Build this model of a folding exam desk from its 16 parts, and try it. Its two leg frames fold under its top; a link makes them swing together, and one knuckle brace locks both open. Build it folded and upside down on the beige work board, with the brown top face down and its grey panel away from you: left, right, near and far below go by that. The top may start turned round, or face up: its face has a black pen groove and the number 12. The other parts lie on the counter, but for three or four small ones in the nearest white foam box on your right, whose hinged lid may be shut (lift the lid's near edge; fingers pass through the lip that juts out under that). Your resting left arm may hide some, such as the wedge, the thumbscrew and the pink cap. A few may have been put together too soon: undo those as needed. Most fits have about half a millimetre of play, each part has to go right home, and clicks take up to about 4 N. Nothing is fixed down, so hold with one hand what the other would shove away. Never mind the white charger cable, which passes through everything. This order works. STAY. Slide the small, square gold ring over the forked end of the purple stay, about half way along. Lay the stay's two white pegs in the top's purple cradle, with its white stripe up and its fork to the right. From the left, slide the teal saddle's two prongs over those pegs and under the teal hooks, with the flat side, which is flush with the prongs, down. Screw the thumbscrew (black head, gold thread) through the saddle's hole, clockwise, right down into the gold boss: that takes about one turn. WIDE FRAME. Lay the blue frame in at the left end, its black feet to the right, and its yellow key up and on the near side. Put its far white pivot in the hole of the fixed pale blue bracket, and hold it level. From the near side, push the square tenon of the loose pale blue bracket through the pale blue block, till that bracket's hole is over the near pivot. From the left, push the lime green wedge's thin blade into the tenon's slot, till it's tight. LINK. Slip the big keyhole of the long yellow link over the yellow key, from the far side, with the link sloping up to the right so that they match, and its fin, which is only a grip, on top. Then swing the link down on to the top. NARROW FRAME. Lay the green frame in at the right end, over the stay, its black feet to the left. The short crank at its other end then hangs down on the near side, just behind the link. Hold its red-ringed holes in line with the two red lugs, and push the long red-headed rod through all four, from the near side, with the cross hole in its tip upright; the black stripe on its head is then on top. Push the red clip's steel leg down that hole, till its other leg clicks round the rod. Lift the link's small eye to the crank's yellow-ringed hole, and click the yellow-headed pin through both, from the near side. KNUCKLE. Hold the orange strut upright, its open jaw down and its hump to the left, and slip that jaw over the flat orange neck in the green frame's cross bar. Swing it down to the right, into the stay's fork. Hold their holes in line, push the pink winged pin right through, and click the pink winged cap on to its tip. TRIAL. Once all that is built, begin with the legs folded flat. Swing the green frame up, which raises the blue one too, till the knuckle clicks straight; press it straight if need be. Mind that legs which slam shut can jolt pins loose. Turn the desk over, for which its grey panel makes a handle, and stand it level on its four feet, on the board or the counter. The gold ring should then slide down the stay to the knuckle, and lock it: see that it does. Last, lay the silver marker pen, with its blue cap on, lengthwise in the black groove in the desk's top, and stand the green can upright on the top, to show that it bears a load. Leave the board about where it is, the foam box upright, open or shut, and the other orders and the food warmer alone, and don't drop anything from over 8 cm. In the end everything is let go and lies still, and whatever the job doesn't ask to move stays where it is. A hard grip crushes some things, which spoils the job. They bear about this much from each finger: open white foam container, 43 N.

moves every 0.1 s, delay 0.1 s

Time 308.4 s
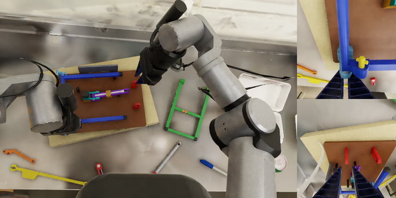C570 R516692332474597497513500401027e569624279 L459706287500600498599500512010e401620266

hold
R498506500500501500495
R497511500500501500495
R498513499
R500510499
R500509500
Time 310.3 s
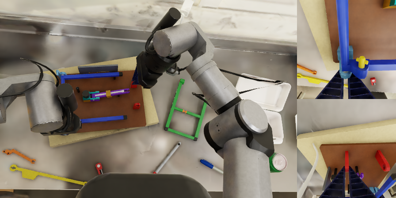C570 R514699332474596497512500401008e567627279 L459706287500600498599500512010e402620266

R500500500500500500492
R500500500500500500492
R500500500500500500492
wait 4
L500500502
L499500504
L499499505
L500499505
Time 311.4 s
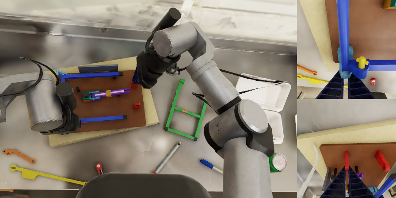C570 R514699333474596497512500401008e567627279 L459706288500600498599500512010e402620266

L500499505
L500499505
L500499504
L500500502
hold
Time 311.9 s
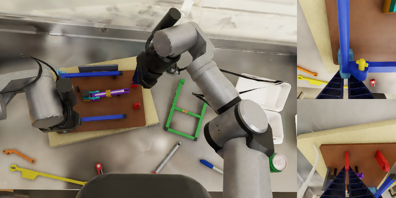C570 R514699333474597497512500401008e567627279 L459706289500600498599500512010e402620267

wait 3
L500500501501500500514
L500500500500500500514
L500500498500500500511
L499500497
L499486498
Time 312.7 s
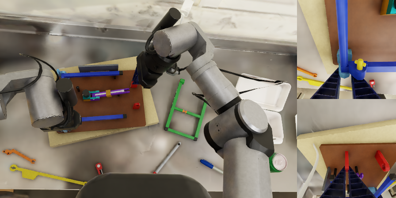C570 R514699333474597497512500401008e567627279 L459705289500600499599500512022e402618266

L499472499
L498458504502501500500
L495452504503502501500
L484467512504502502500
L475485517503501502500
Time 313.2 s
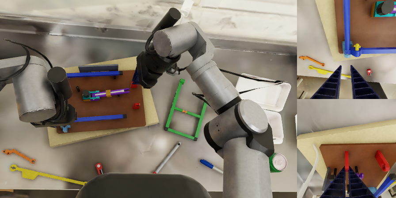C570 R514699332474597497512500401008e567627279 L455688293499600502600501509022e399611265

L471493517502500502500
L472496517502500502500
L470499518502500502500
L469500519502500502500
L469501519502500502500
